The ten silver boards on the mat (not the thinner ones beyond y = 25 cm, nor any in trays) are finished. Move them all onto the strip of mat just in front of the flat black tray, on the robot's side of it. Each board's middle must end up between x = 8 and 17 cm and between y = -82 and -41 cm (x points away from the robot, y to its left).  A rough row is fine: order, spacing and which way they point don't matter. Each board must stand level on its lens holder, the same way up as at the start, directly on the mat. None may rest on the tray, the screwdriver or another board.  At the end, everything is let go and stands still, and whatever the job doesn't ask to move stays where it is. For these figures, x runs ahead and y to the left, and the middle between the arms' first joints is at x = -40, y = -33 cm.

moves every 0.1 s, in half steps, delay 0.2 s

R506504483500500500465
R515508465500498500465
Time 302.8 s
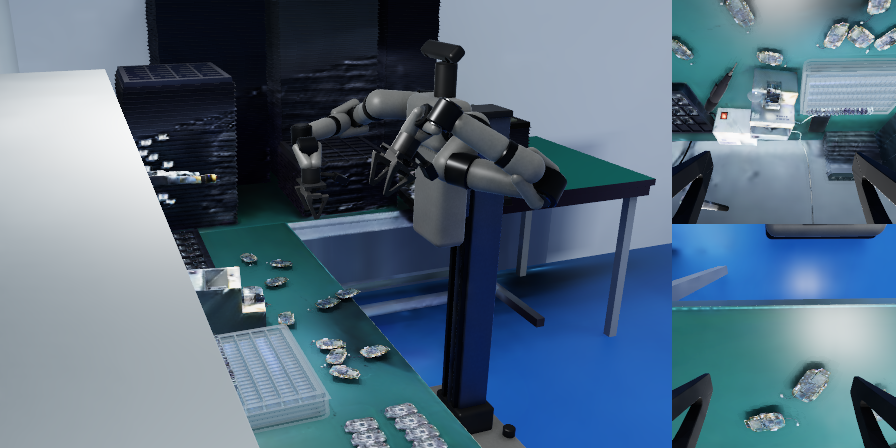C520 R483674739502600499531498405089e519616816 L525624642448584483531500405089e619618631

R522510444499496502478e484524475
R522508434498494506500e479522469
R520504428495492509500
R520504427495490509500
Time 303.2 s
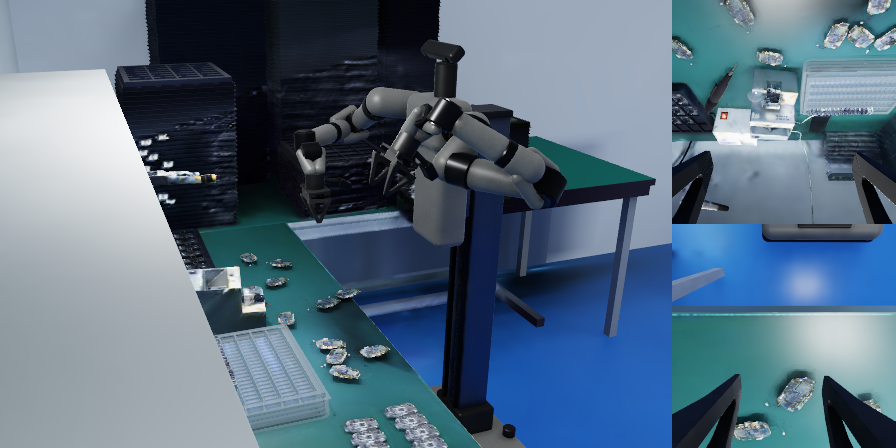C520 R487677733502600500533499406052e518621812 L525624642448584483531500405089e619618631

R526510429498490506500e480530456
R524510428496490505500e475518457
R513506430495490509500
R516506427495490509500
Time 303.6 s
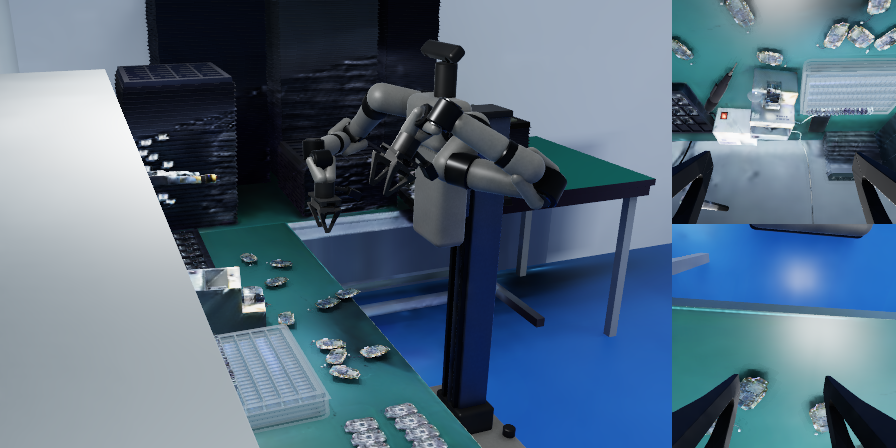C520 R493679719498600498540499408054e515628805 L525624642448584483531500405089e619618631

R526510429498490506500e480520450
R523510430498492506500e475506451
R517506430495490509500
R520508427493490508500
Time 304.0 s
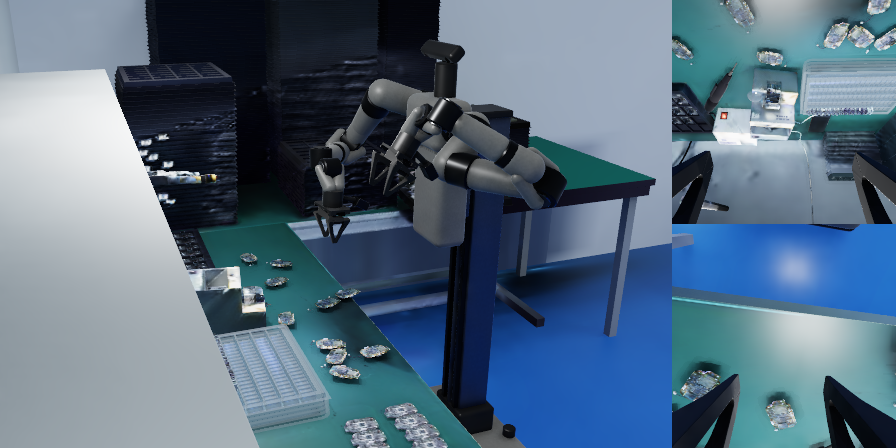C520 R497682706493600496546499411054e512633795 L525624642448584483531500405089e619618631

R528512429496490505500e479506446
R527512431496490505500e476494444
R517506430495490507500
R519506426495490507500
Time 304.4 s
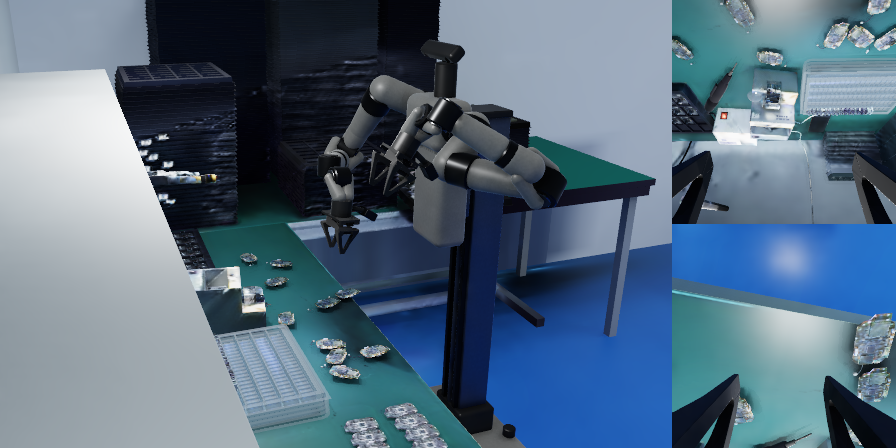C520 R502685693489599492552499415054e509636785 L525624642448584483531500405089e619618631

R530514430496490505500e484496439
R526512439496490505500e479482448
R510504455496494505500
R503506463
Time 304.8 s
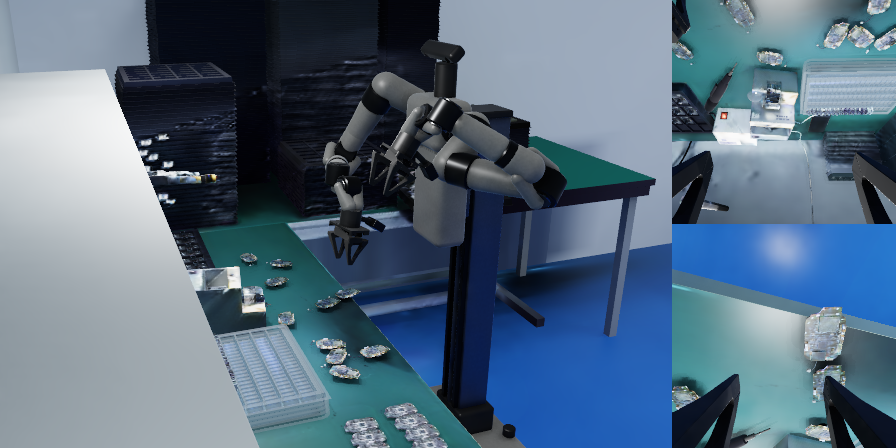C520 R507687680485598489558499418054e506637774 L525624642448584483531500405089e619618631

R509512469e484480469
R512516473e481470472
R504508478499496502500
R501504481
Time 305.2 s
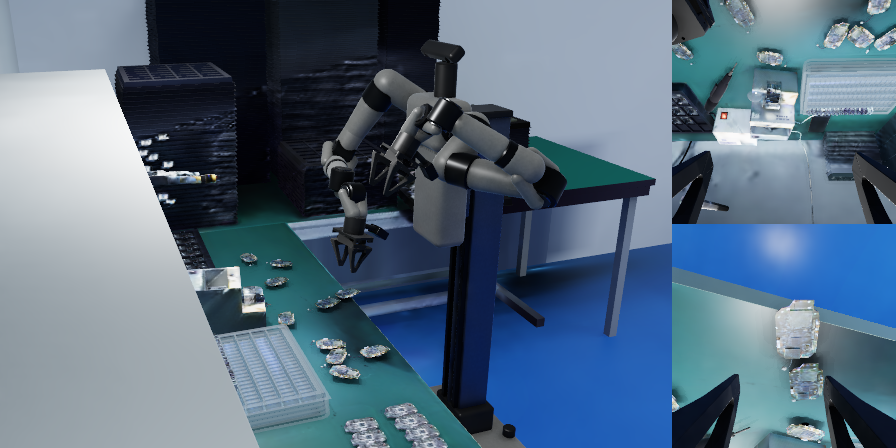C520 R509690673484598488559500419054e504635768 L525624642448584483531500405089e619618631

R504508489
R502512494e487474489
R503514497e484468490
R494508498
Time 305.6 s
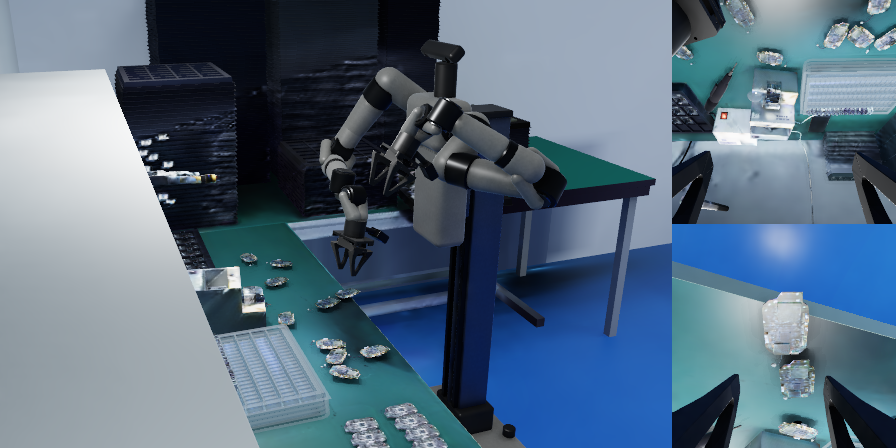C520 R509691670484598487560499420054e502632765 L525624642448584483531500405089e619618631

R495506496
R499512497
R501510496e494484493
R501504496e492484493
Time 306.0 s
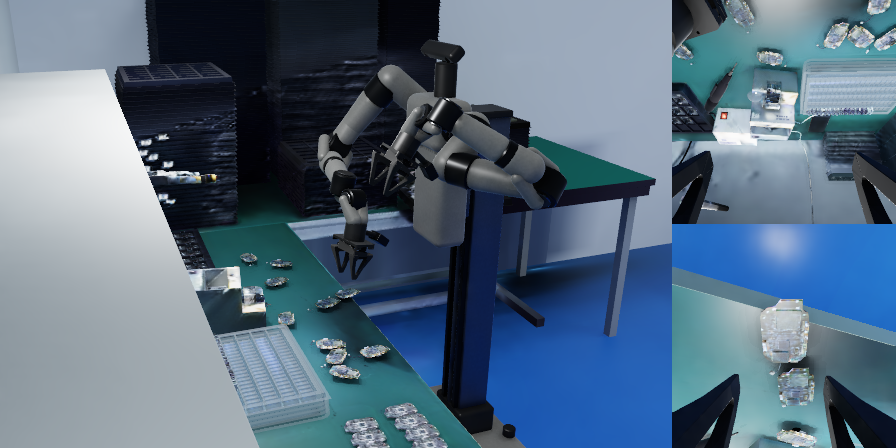C520 R508693670483598487560500420054e501629764 L525624642448584483531500405089e619618631

R501498498
hold
hold
hold
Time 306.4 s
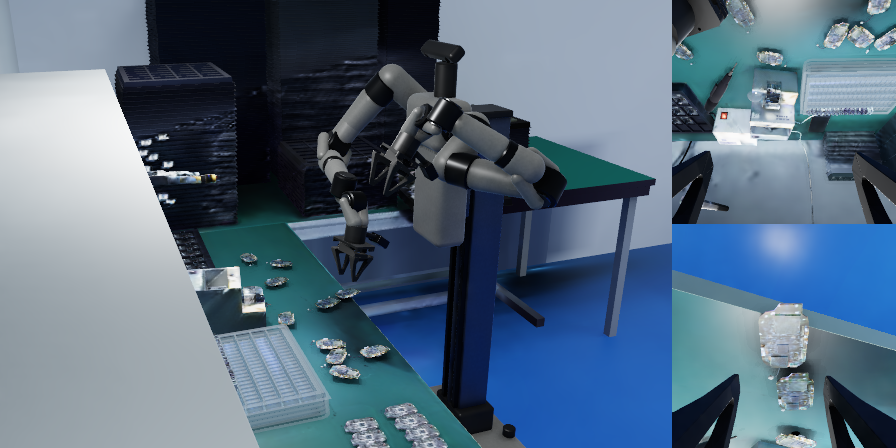C520 R509694670484598487560500420054e500627763 L525624642448584483531500405089e619619631

L499498497502498501500e500500500
L493494491510492502500e498502499
L483490477521482506500e496506499
L473484463533474508500e492510497
L468478448541466511500e491512497
L463476433548458513500e491514497
L459478419555452514500e489518496
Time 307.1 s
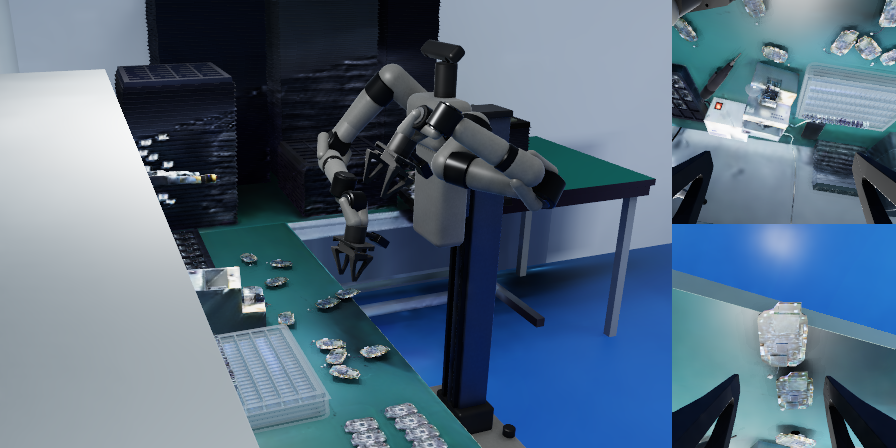C520 R509694670484598487560500420054e500627763 L522623637448585490543517411089e618620630

L457488403561446514500e485520495
L457496391564442513500e483520494
L459512379566438511500e481522495
L464530370567436508500e477522494
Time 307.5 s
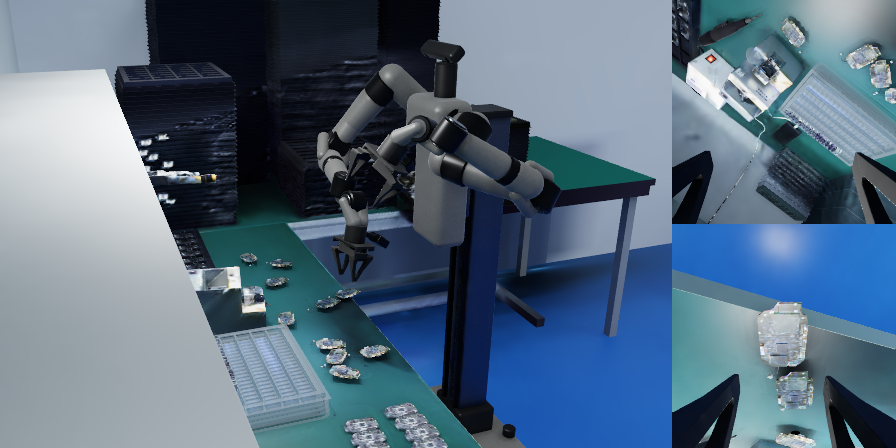C520 R509694670484598487560500420054e500627763 L513621620443582506567551446089e615623629

L470552368568434506500e474524495
L475574370566434501500e472522494
L482598381563436495500e470522495
L490614394558438492500e470520495
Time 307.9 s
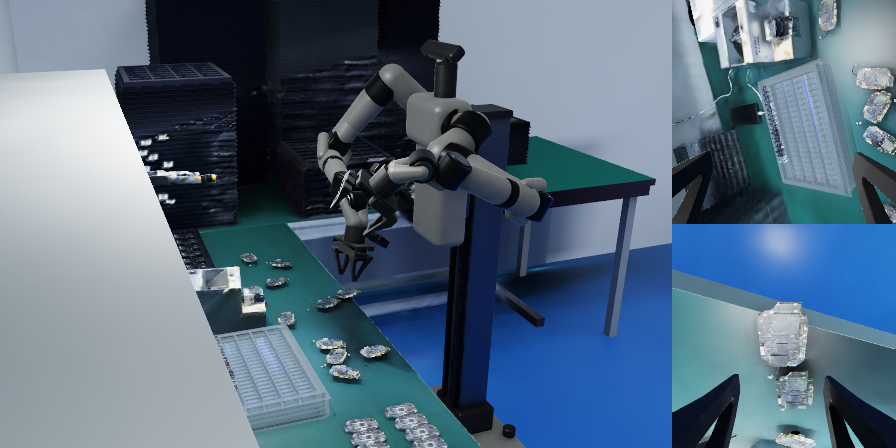C520 R509694670484598487560500420054e500627763 L506631594435574516576564510089e610627628

L496628411553440488500e469520497
L504636431549444482500e469518497
L510636450544450478500e469514497
L514628467538456478500e469512497
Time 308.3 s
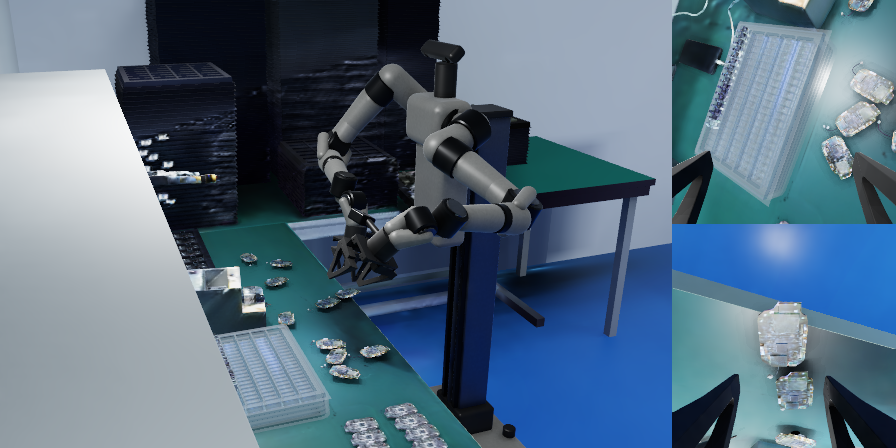C520 R509694670484598487560500420054e500627763 L505657575434573519564541564089e605631627

L518616481531462479500e473510499
L518600492525470479500e477508500
L518582498518476481500e478506501
L511556498512482485500e485504501
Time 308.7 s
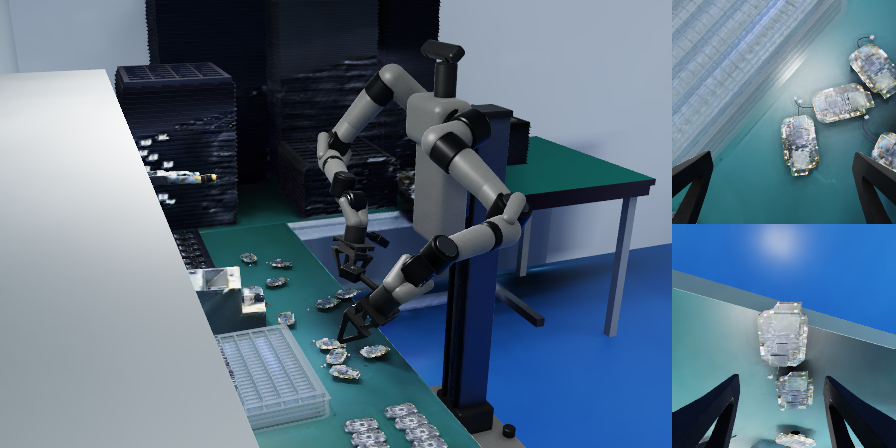C520 R509694670484598487560500420054e500627763 L509684570441578521546511588089e599634627

L507532498505490491500e489502500
L501510496e496500501
L499500496
L499500496
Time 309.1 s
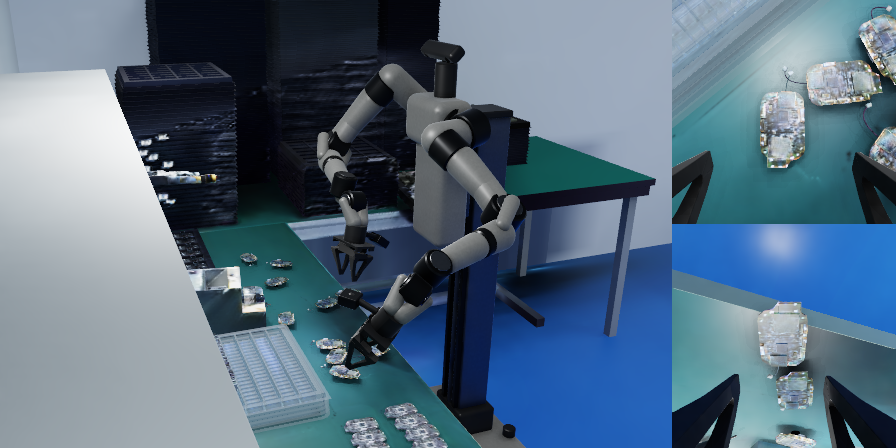C520 R509694670484598487560500420054e500627763 L511694570447582522538500593089e596634627

hold
hold
L503502497
L503502499
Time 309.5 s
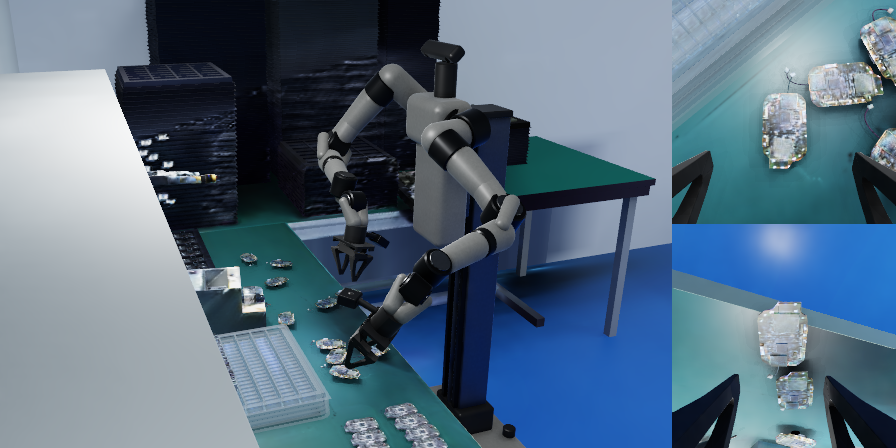C520 R509694670484598487560500420054e500627763 L511694570446582522538500593089e596634626

hold
hold
R502516501 L492514504500500500460
R505532504 L484530509500500500460
R503538503 L477536515502502501473
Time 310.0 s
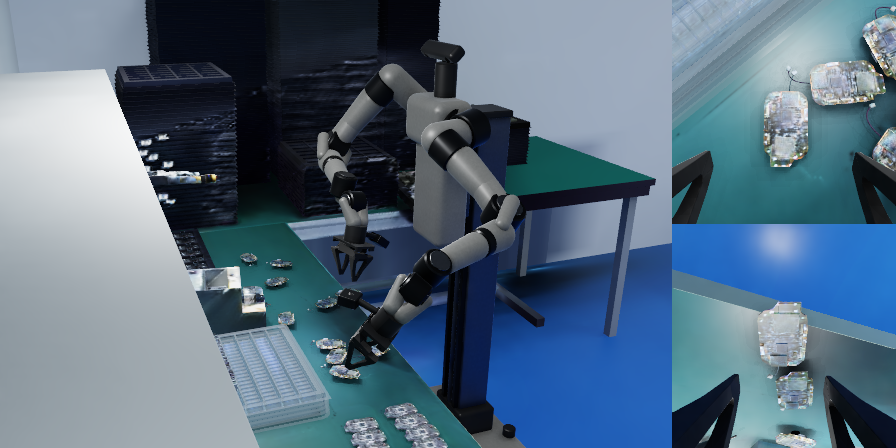C520 R508694669484598487560499420054e500628763 L511694570447582521537500593082e596635627

R508538503 L476526513501502503493
R504530499 L479516505
R504524499 L482512504
R508518501 L487510506
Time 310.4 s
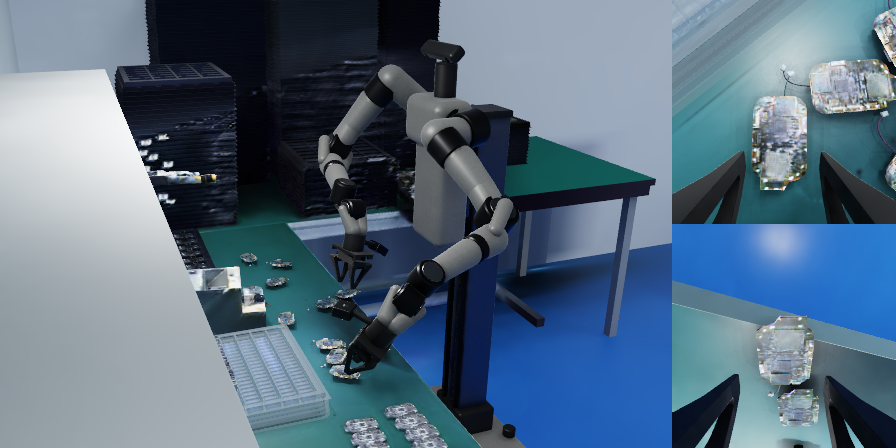C520 R508700669483598487559500420054e501629762 L508701572447582522537499593047e593636627

R506516502 L489508507
R504514501 L490506503
R504516501 L490508503
R506514500 L490506505
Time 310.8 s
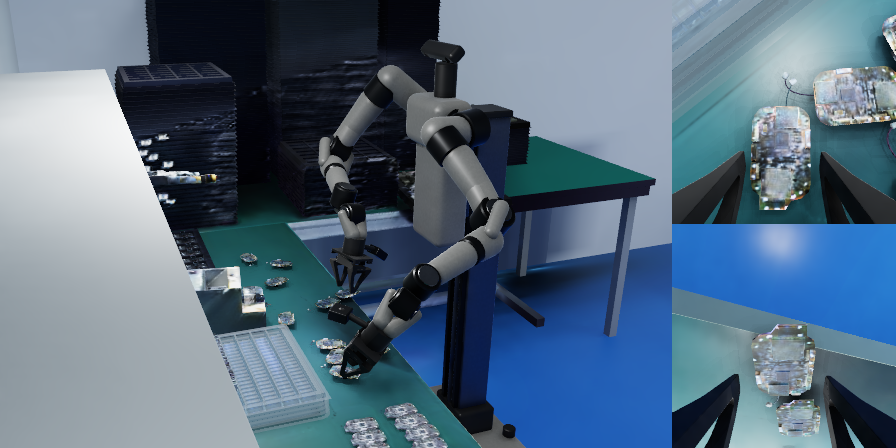C520 R507702669483598487559499419054e502630762 L506704572447582521536499593047e590637628

R506514500 L490506505
R506514502 L490506503
R506512502 L492504504
R508508503502496501469 L492500504499504502476
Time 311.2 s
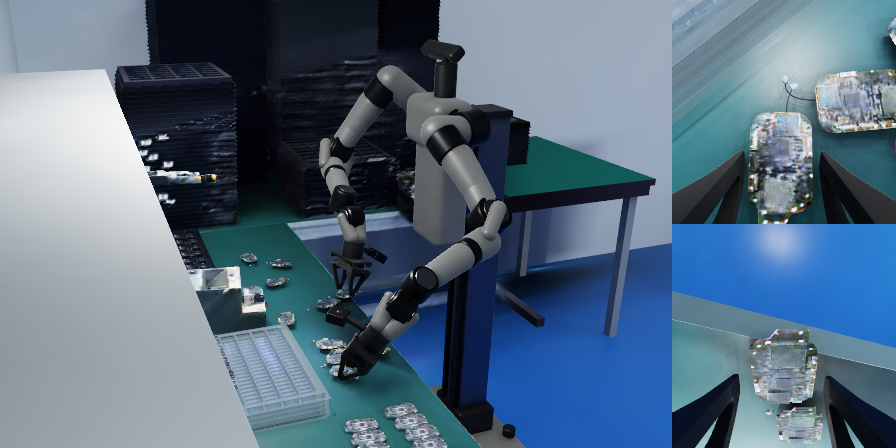C520 R507704669483598487559499419054e502631761 L505706573447582521536499593047e589637628

R509506503502496501469 L495498502499504502476
R509504505500498500481 L497498501499502502486
R507504505501498498488 L497498503500502500488
R507506505503498499488 L497498503500502500488
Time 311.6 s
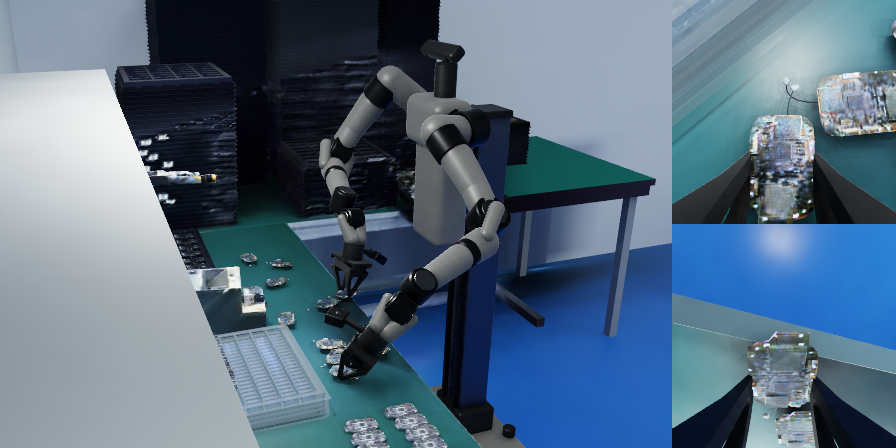C520 R507705668483598487559499419036e502631761 L505706573447582521537500593036e588637628

R508504503501498498488 L499498502500502500488
R505504504
R505504504
R503502503
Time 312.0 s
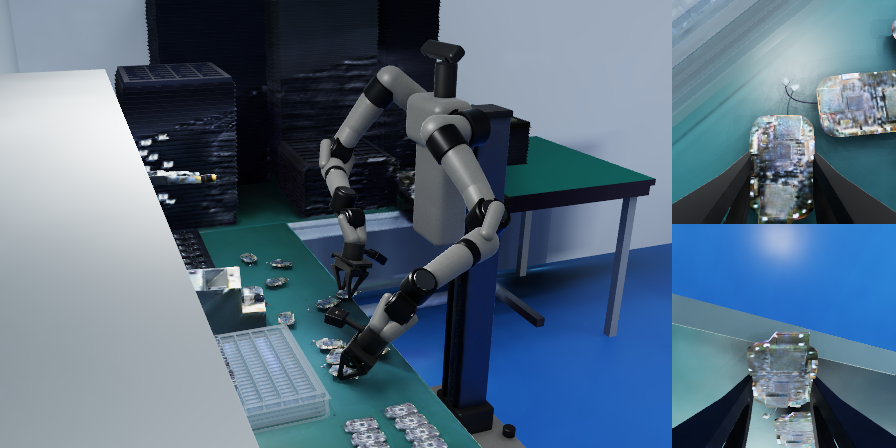C520 R507705668483598486560499420036e502632761 L505706573447582522537500593036e588637628

R501502503
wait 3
R499486502 L500480500
R499472502 L500460500
R489454507 L493452519
R476440506 L489456536
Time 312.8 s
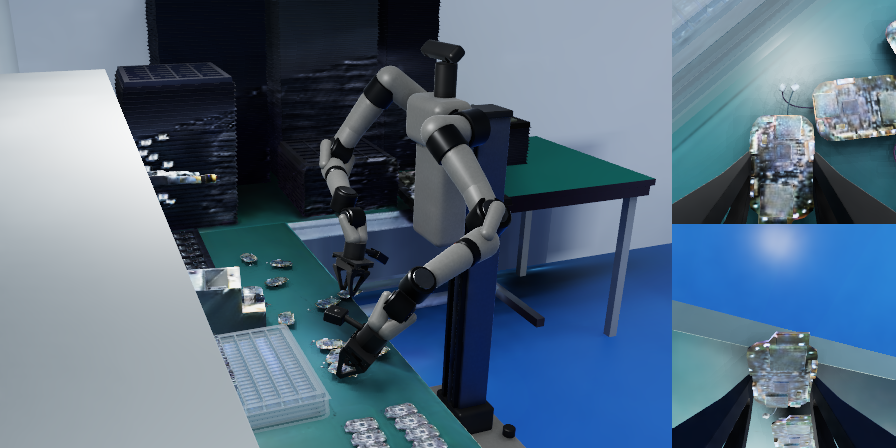C520 R509705669485598487560498420036e502631762 L504704574447582522539500592036e589637628

R454450521500504506490 L480476561
R442464532500506506490 L482494568503502499490
R443476541501506504490 L479498569
R444480537499508504490 L477498568503504499490
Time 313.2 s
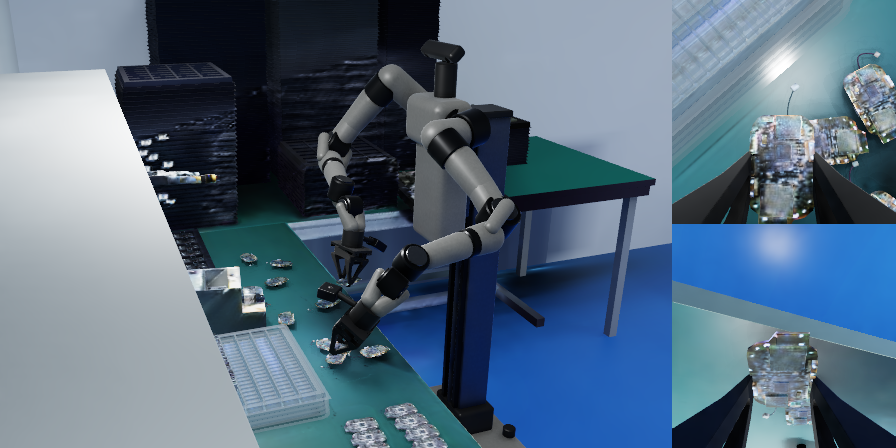C520 R506698673485598487560498420036e500627766 L500695582447582522540501592036e594637628

R445482535499510504490 L475498568502506501490
R446486538499512504490 L475502570502506501490
R444486537499512504490 L477506570503504499490
R445486535497512503490 L474506571503506499490
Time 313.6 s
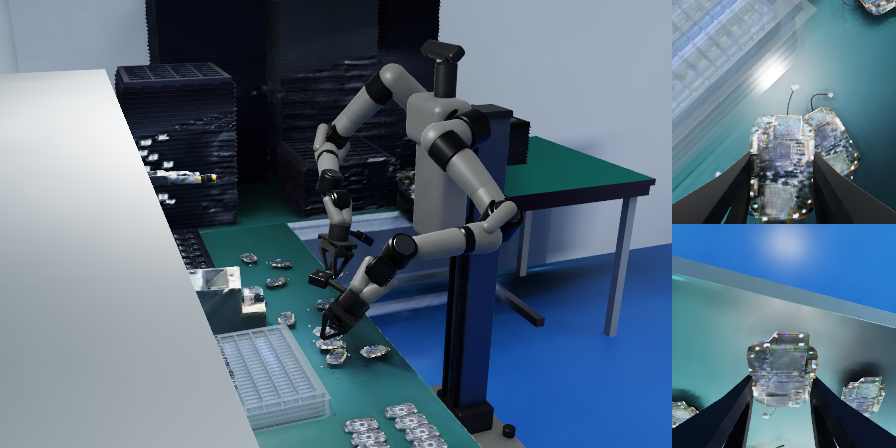C520 R497697682484598489555500417036e499623774 L495694594448582524544501590036e596638629

R443486534497512503490 L473502567503506499490
R445486535499512504490 L472502564500506500490
R444486537499512504490 L468496563497506501490
R445484535499510504490 L470498566500506500490
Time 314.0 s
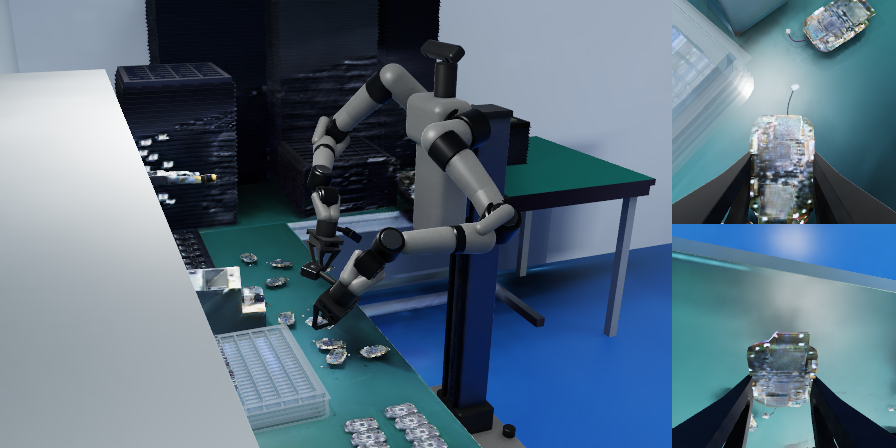C520 R488697691483598490548500412036e500619781 L490695609450582529549499587036e595640630

R444484537499510504490 L468498563500506500490
R445484535497512503490e504488525 L465496560499506502490
R444488537499512504490e506490525 L465494562499506502490
R448492538499512502490 L463496561500504500490
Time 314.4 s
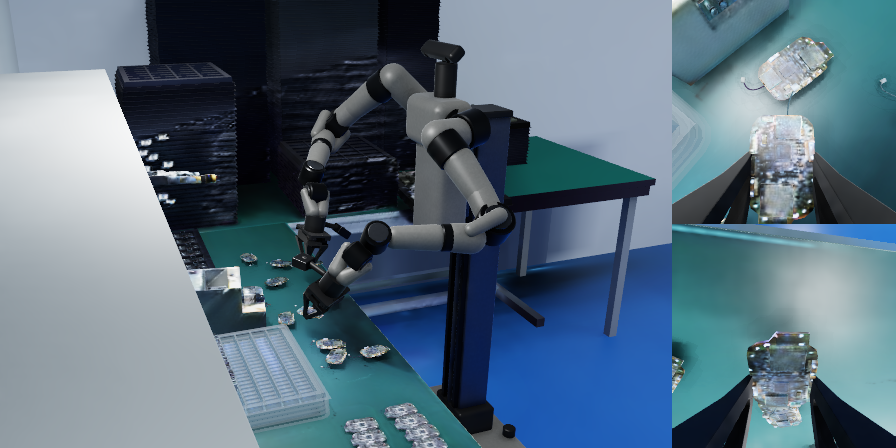C520 R479696699482598491542500409036e500616786 L484695623452582531554499584036e592642631

R454494539498512499490 L461496560500506500490
R447492540499512502490 L459494560499506502490
R441490538499512504490 L459494555497504501490
R446490536499512502490 L460496558500504500490
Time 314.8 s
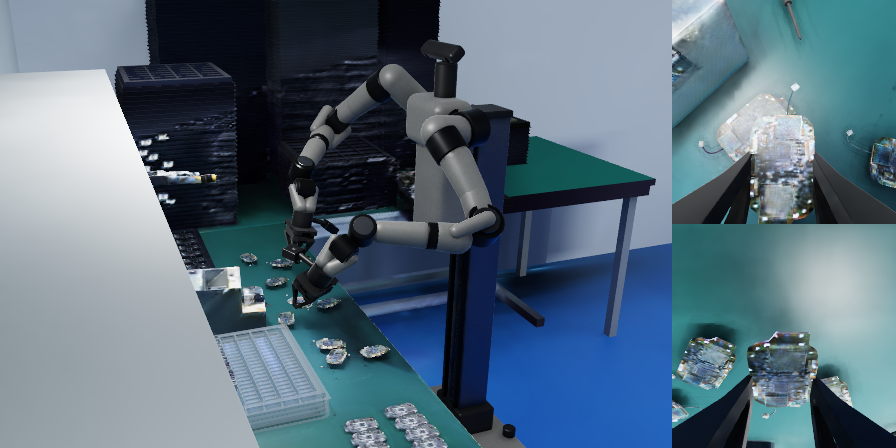C520 R471696708481598493535500406036e501614791 L477695636454582534558499581036e586643632

R444486537499512504490 L458496557500506500490
R446488538499512504490 L455496554499506502490
R443488539499512504490 L454496556499506502490
R444486537499512504490 L454498556500504500490
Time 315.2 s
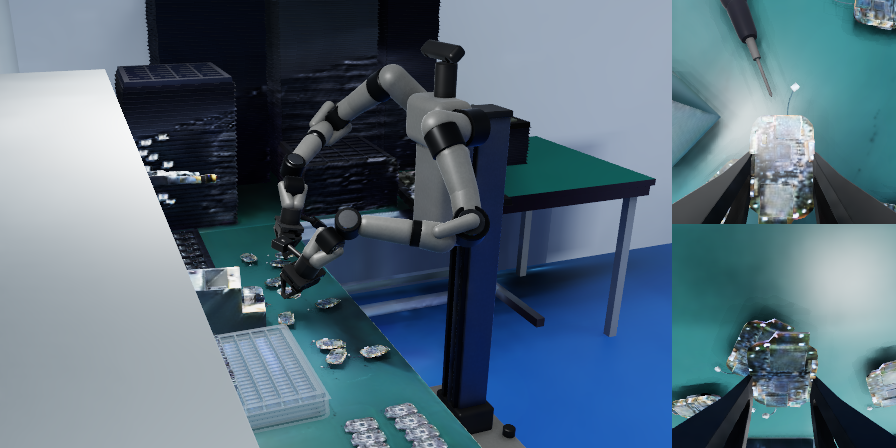C520 R462697717481598495528500404035e502611793 L470695649456582537563499578036e578644635

R444486537499512502490 L452498555500504500490
R445486535497512503490 L450494556499506502490
R443484534499512504490e500500506 L450494556499506502490
R442484536499510504490 L450494556500506500490
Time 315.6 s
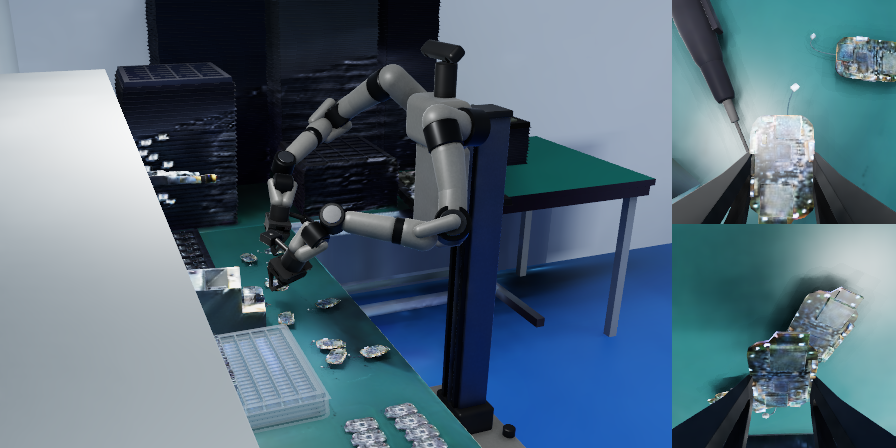C520 R453697725481598497520500402035e503610795 L461695660458582539567499575036e568645639

R446490538499512502490 L450496556500506500490
R451496540499512502490 L452496557500506500490
R449492535499512504490 L453496559500508500490
R445486533499510504490 L452496561500508500490
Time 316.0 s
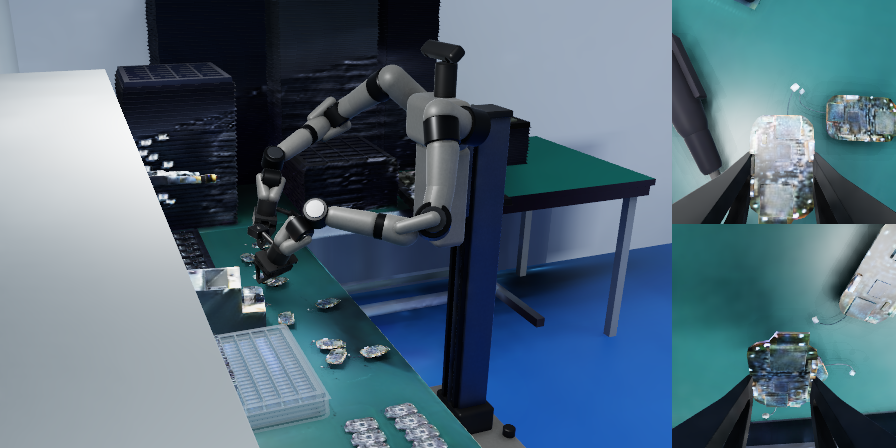C520 R444696734480598498512501401035e503610796 L452695671460582541570499571036e557644644

R446488536499510504490 L450494562499508502490
R446492531497508503490 L449496564501506503490
R445494529497506503490 L451500565501506503490
R447496528499506504490 L455502560
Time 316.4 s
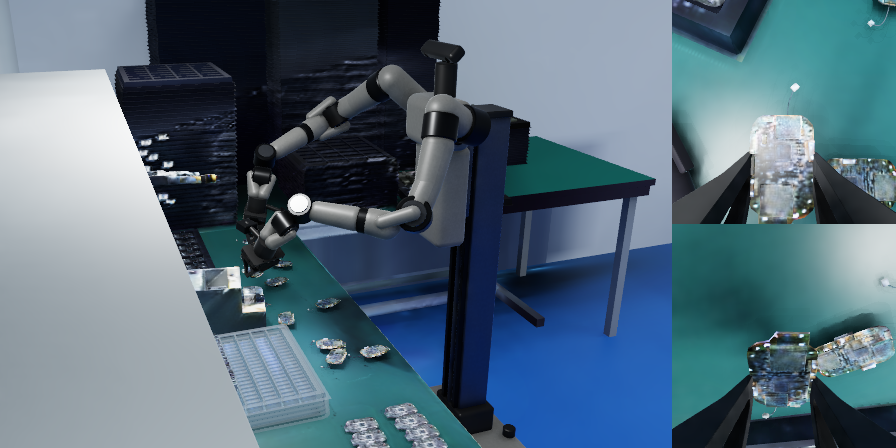C520 R435697744480598500504501400035e502610796 L443696682462582542573499568036e547642651

R467492509 L470498540
R478504496 L476508530499502502490
R479514492 L480522520
R482518498 L481528523
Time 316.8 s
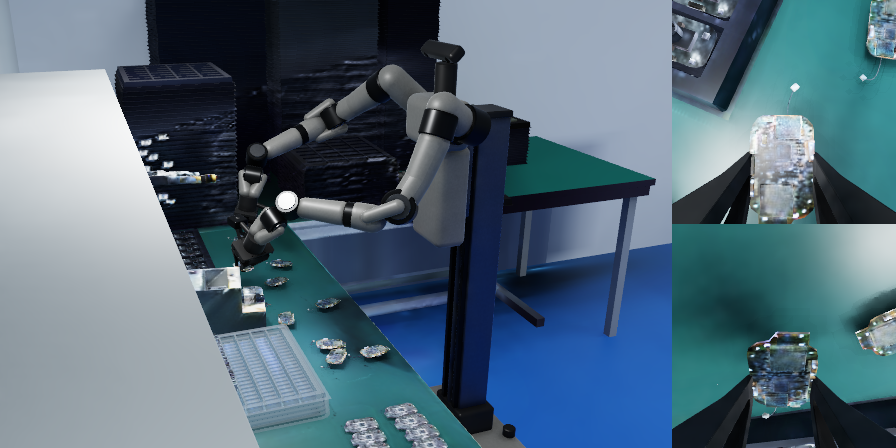C520 R428698751480598501501501400035e501611793 L436697692463582544575499566036e539641659

R486514497 L483518524
R486508493 L485512518
R484502492 L490508511
R487500489 L492508504
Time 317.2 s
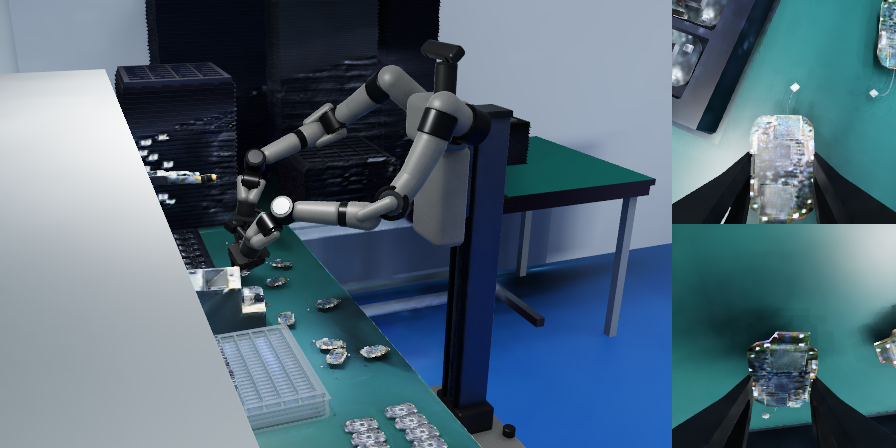C520 R426703752480598501501501400035e500614790 L433702697463582544576499565036e536640664

R489498490 L494510500
R489498490 L496512499
R491498490 L498510499
R491500490 L498508499
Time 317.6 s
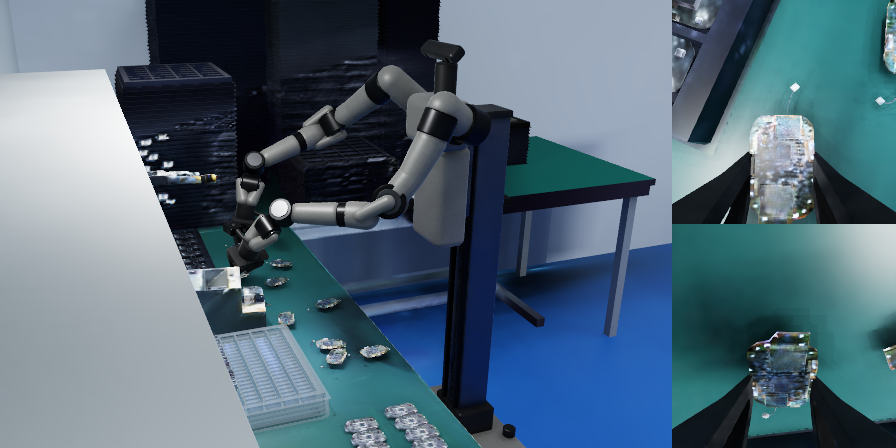C520 R426705752480598501501501400035e500615789 L432704697463582544576499565036e535639666

R493502491 L498510499
R495502492 L498510499
R496502492 L500506500
R496502492
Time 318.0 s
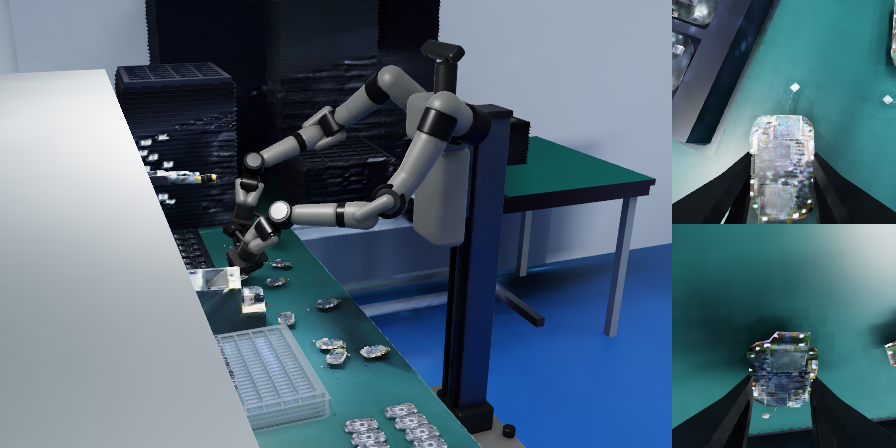C520 R425705752479598500502501400035e499616789 L432705697463582543576500565036e534639667

R496502492
R496500494
R496500492498502499519 L501502498500500500519
R498500495500500500519 L501502498501500498519
R499500496500500500515 L498500499500500500515
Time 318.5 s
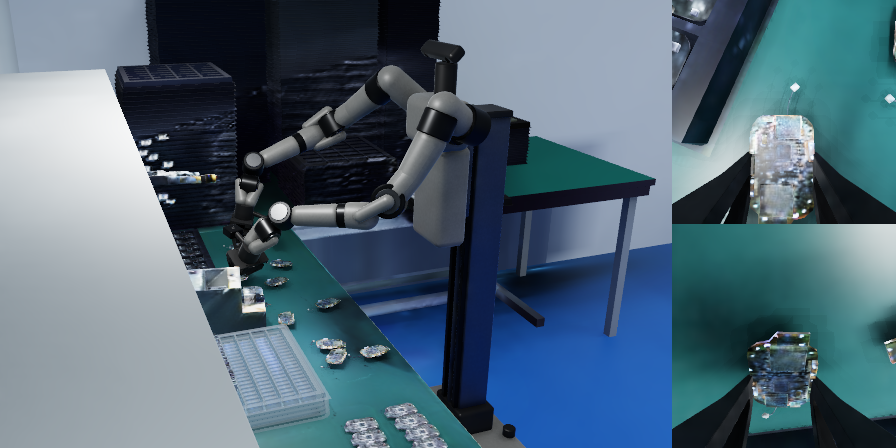C520 R424705751479598500501500400037e499616788 L432706697463582543576500565037e534639667

R494492498
R494492500
R496494501
R498496499
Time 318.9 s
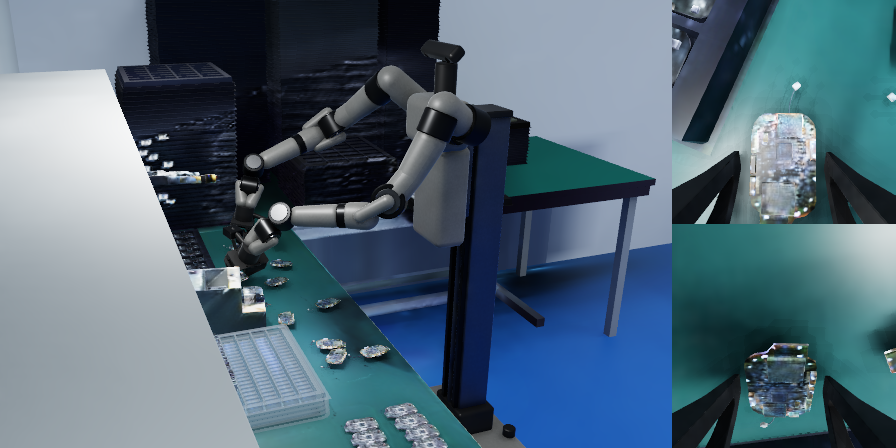C520 R425706751479598500501500400053e499617788 L432706697463582543576500565053e534639667

R496496499
R497496497
R497496501
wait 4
R500492500 L504488495
R502484501 L507476492
R502470501 L516460480
R504462506 L527456474501496496500
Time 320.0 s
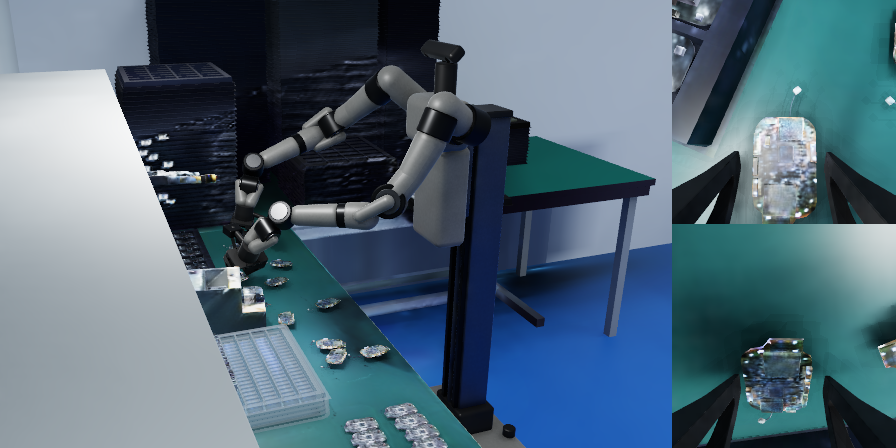C520 R425705750479598499501499400053e499616788 L431704697462582543576501565053e535639666

R506460500502510501500 L537464456501488496529
R508460496501518503500 L545478446501482496529
R508470490499526502500 L554496441501476496517
R507478492502530501500 L555506437501470496500
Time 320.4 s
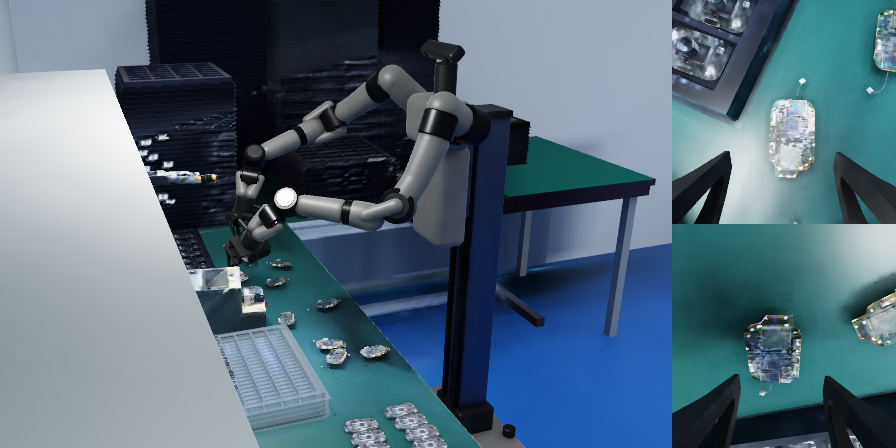C520 R426697749480598500497499400053e500612792 L435693692459581542573502568073e540641659

R509486488502530501500 L556508435501466496500
R511488483500530500500 L554504439501468496500
R511490483500530500500 L555506443501468496500
R512492483502530501500 L553506443501468496500
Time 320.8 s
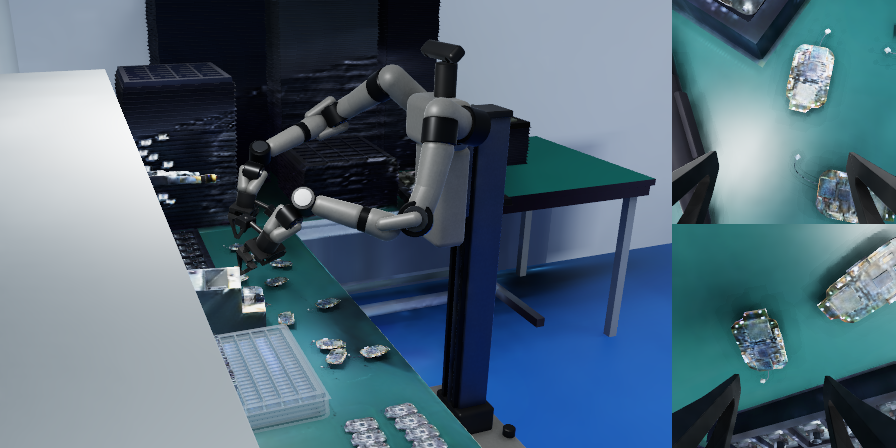C520 R428692746479598504477499403053e502610795 L444692680452582533558501581082e551648654

R514496480500530500500 L554508445503468497500
R514498480501530498500 L554506445503470497500
R514498480501530498500 L556506446503470497500
R518500475501530498500 L554506445501468496500
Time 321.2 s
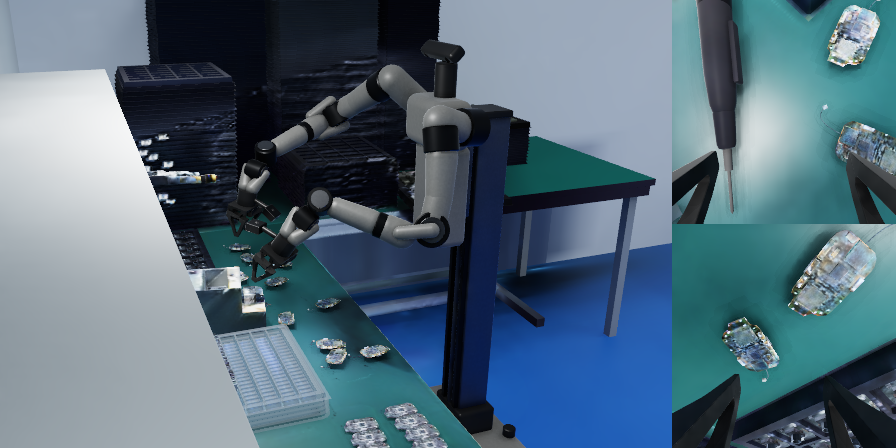C520 R429689742480598509456499410053e502609795 L453691667446581522539501592082e560654654

R517502470498530499500 L553504447501468496500
R518504473498530499500e500524489 L553504449503470499500
R520506475501528498500 L551502446503470499500
R518506473501528498500 L553502447503468499500
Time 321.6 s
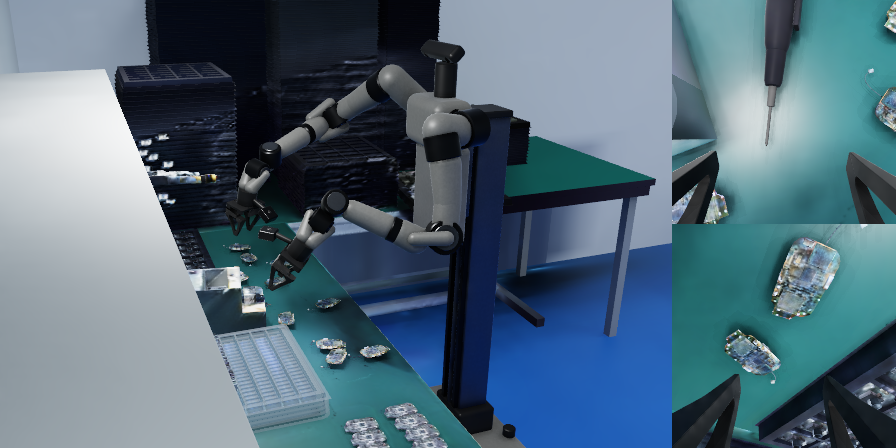C520 R431688738482598513438499422053e501611794 L463691655443582510518501598082e569659657

R512500473500530500500 L549502448501470498500
R512500473498526499500 L542502454501474498500
R514504480498516499500 L533504467501482498500
R510510484500510500500e493494485 L525506473501490498500
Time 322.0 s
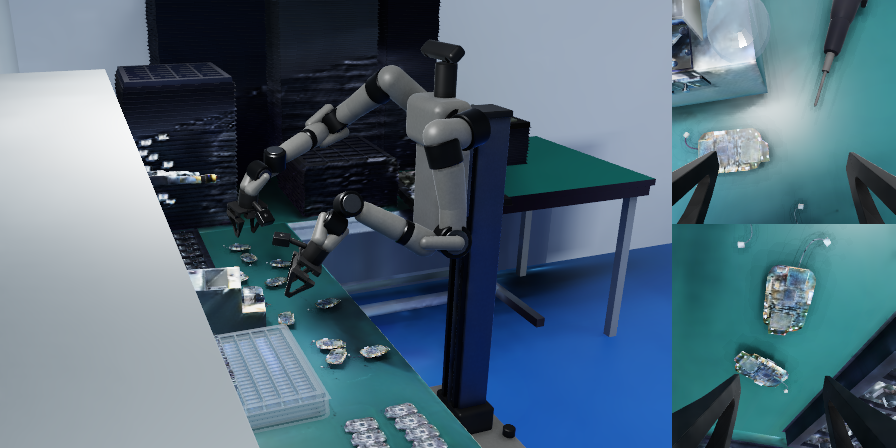C520 R434687733486598516423499436053e501614791 L471690644442582498497500600082e574663662

R509518488503508499500e492492482 L522508476501494498500
R502514488500506500500 L520508475
R493502489499506504500 L516508485503498499500
R496502494499504504500 L512506490
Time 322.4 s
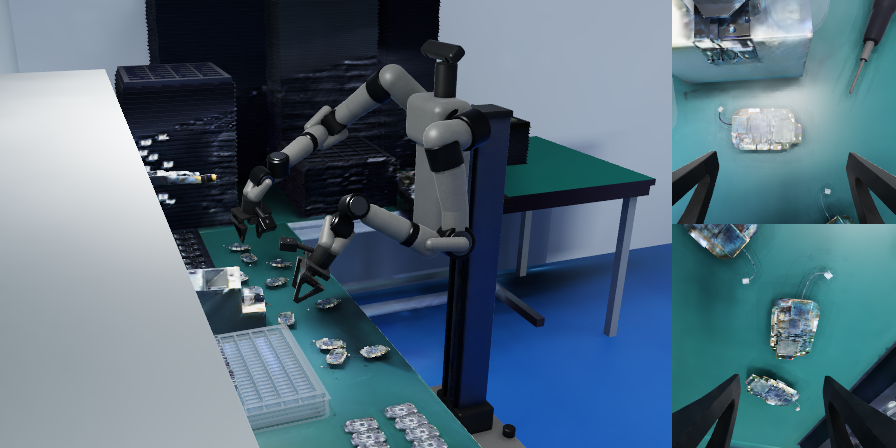C520 R437690730490598518419502441053e500615788 L476691638443582493489501599082e576665663

R495506496 L503508499
R494508500e496490494 L497510503
R495510502e496488494 L495512507
R495506502 L495512507
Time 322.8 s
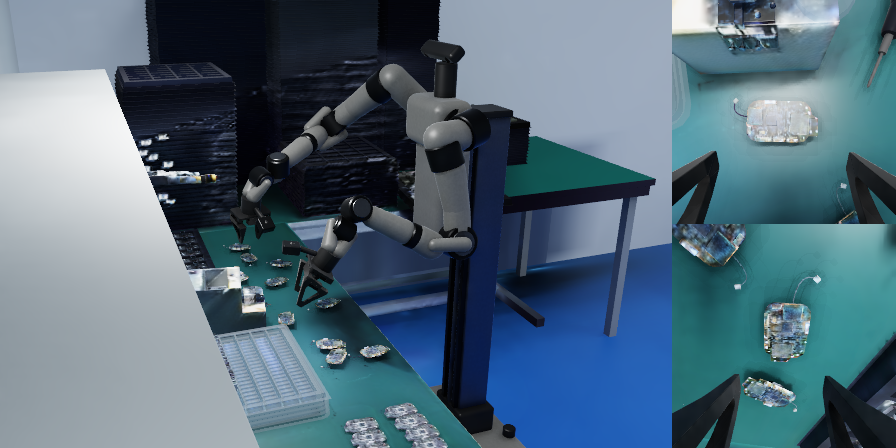C520 R437691729489598517418501443053e499615786 L477692635443582492488501599082e578665663

R491504501 L493510506
R496508501 L494510504
R497508501 L495506502
R498506499 L497502503e501496492
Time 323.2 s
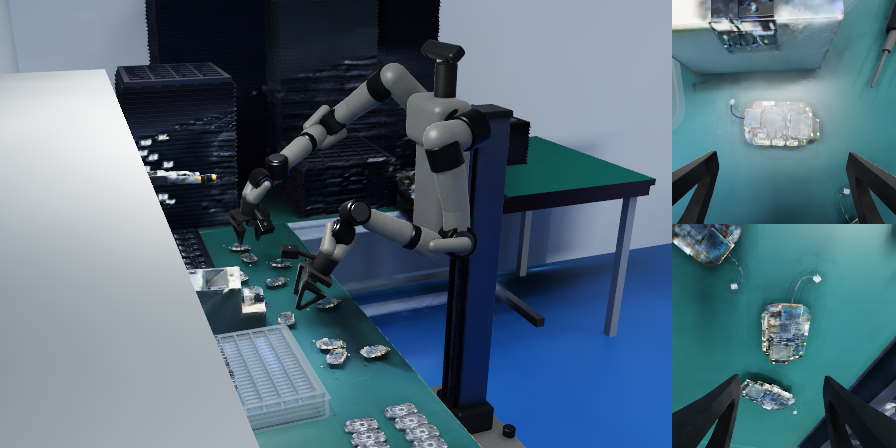C520 R436692729489598517418501443053e499614786 L476694635444582493488500599082e577665663

R498504499 L499500504
R498504499
R497506501
R497504501
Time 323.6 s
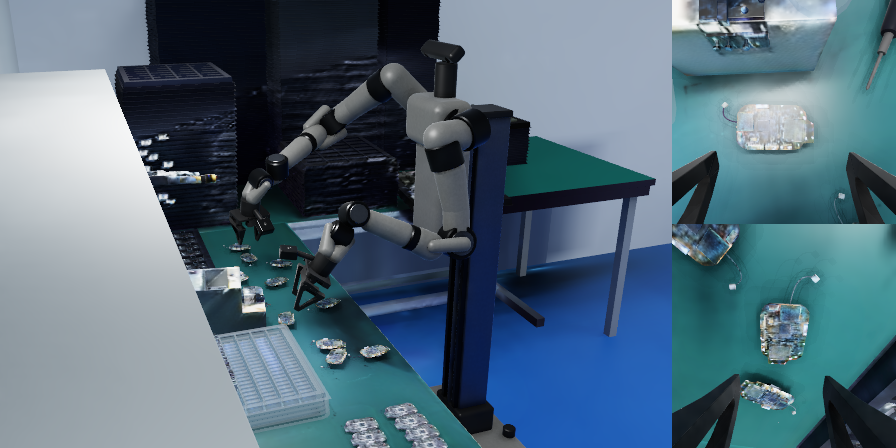C520 R436692729488598517418500443053e499614786 L476695636443582494489499599082e577665663

hold
hold
hold
hold
